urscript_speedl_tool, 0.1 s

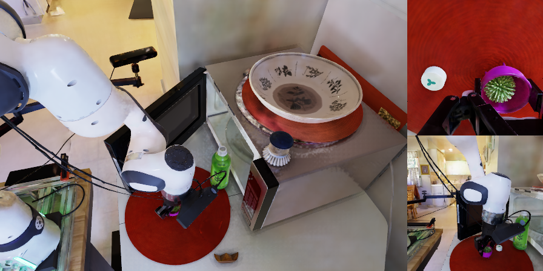R -104 817 400, -14 98 12, -66 0 -75, 57. Camera 851, 0 74 67, 100 0 0

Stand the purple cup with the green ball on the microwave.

speedl(in_tool([-0.030, -0.022, -0.145, 0.01, 0.01, 0.02]), a=5)
rq_move(207)
